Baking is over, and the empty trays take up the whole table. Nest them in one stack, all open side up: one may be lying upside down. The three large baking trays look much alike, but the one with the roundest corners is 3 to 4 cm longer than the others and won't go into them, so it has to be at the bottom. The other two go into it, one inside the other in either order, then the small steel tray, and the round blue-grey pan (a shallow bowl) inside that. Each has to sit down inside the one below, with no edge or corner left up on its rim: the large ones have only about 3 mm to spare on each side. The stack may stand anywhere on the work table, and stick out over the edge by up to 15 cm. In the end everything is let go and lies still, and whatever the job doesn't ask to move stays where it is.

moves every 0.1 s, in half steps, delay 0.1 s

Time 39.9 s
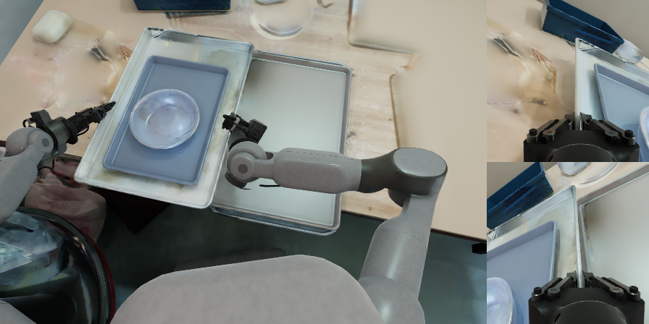C567 R502710383487557581585548479011e597650299 L405711396541545579587454481011e365644255

R623510478 L627500477
R625510479498500500490 L627498477500502498490
R625510479 L629498480
R627508479 L629498480e516536511
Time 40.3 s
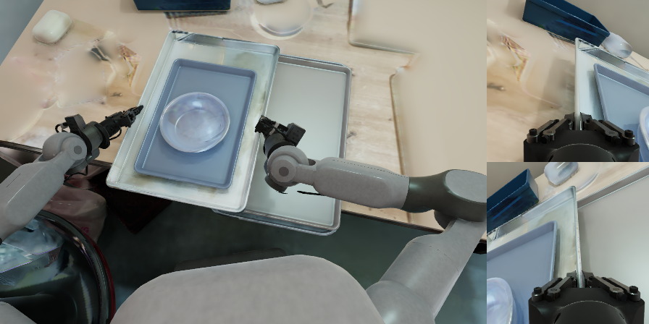C567 R525710381487557581585548480011e615645283 L428711392541545579587454481011e366647256

R625508477 L627498479e520542514
R623508476 L627496479
R623508476498500500490 L627496479
R625508477 L627496479502502500491
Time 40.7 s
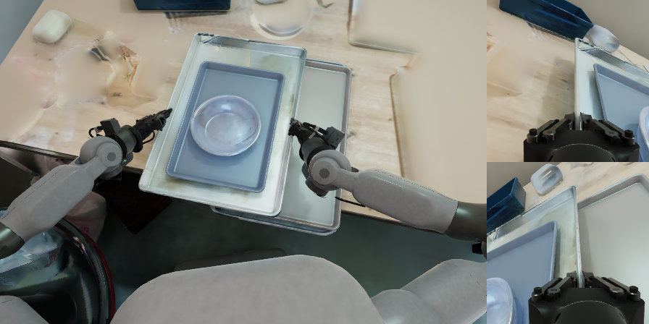C567 R549709378486557581585548481011e627638264 L451711389541545580587453481011e370654260

R626510475 L627498477e538546532
R623512476 L625500477e545552532
R623512476 L625498477
R613514478 L615498479500502498490
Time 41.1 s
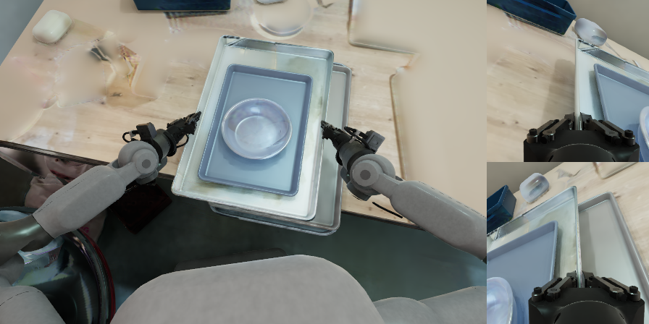C567 R572709374486557581586548481011e633631247 L474711386540545580587454482011e378661267

R602516480 L604500481
R573524482 L575510483e541536519
R550530484 L554516487e531534508
R523532488 L526520493
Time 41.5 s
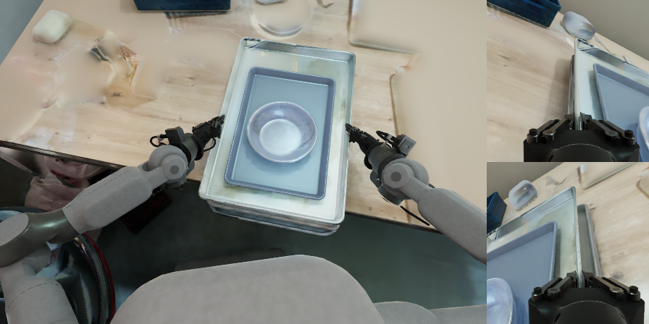C567 R587711372486557581585548481011e635628238 L489713383541545580586453482011e385666272

R510532492 L515518497
R501526494 L507512497
R501522494 L507510497
R501516494 L507504497
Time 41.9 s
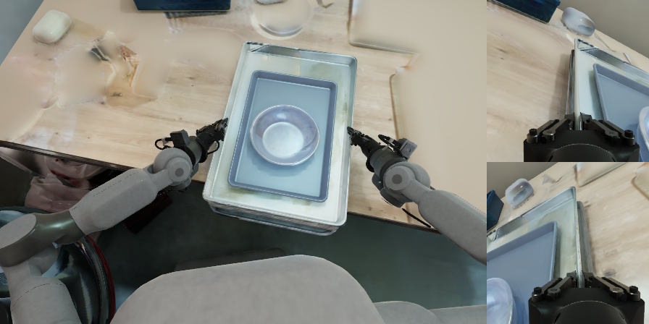C567 R588714372486557581586548481011e635628238 L490716383541545579586453482011e387668272

R501512494 L507502497
R501510494 L507500497
R501510494 L507500497
R501510496 L507498497
R501506496 L507498497
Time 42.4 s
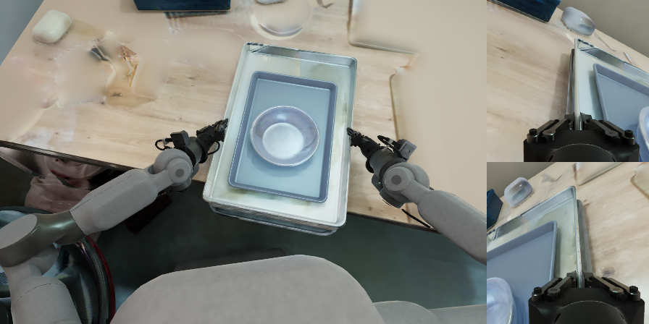C567 R588716372486558581585548480011e635628238 L490716383541545579586453481011e387669272

L506498499
L504498499
L504498499
L504500499
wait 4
R498502500 L500500498502500500491
R498504500502498500490 L501502496
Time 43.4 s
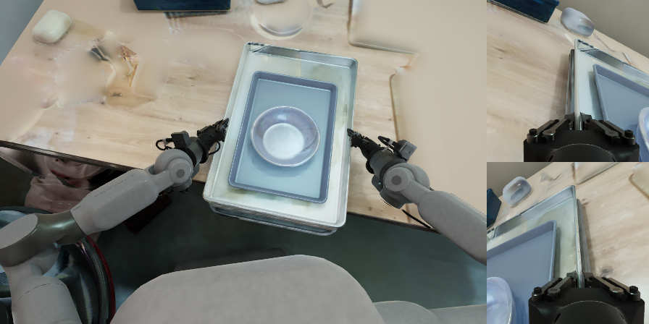C567 R588716371487558580585548480011e635628238 L491716383541544580586454481011e387669272

R498508498 L501506494
R500510498 L501510494502498500491
R500514500 L501514496
R498518502 L500518498
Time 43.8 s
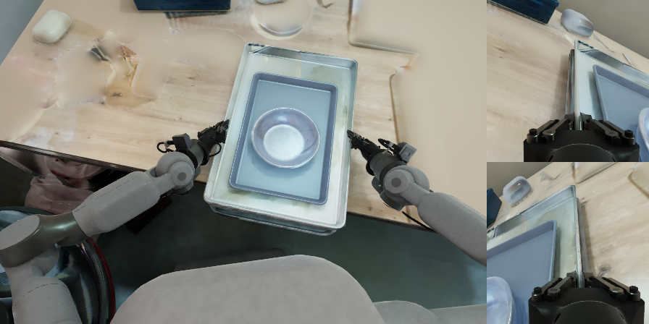C567 R589718371486557581585548480011e635628239 L491718382541543581587454481011e387670272

R496516501 L498518500
R496512501 L498514500
R496508501 L498510500
R498506500 L500506498
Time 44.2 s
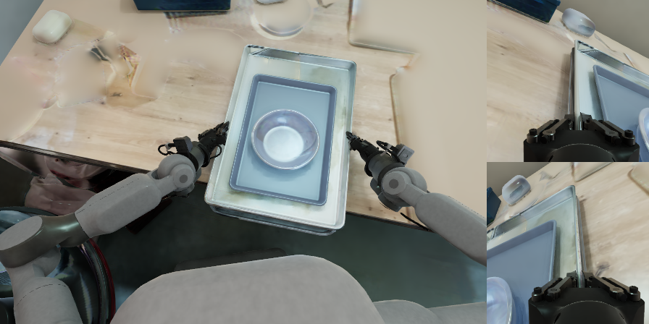C567 R589720371486557581585548481011e635628240 L491720382540543581587454481011e388671271

R498504500 L500504498
R498504500 L500504498
R498504500 L500504498
R498504500 L500506498
L500504498
L500504498
L500504498
L500504498
L500504498
L500504498
L500504498
R498500500500500500515 L500504498498502500516
R498500500500500500515 L500504498498502500516
R503492496500500500512 L495496497500500502512
R514488493 L482496496
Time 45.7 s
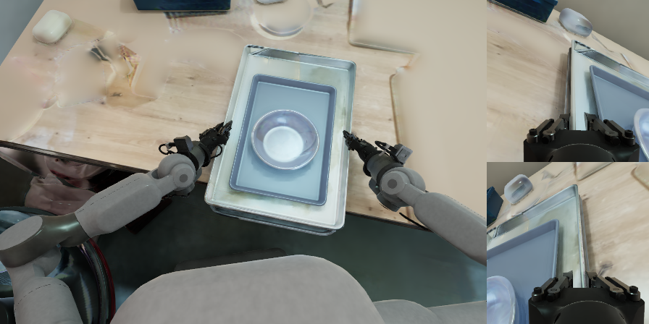C567 R587720371485557581585549482024e635628239 L492718382541542581586453480025e387670271

R526466483 L469476490
R534448474 L460456486
R543428462 L450440475
R549424451 L439440467
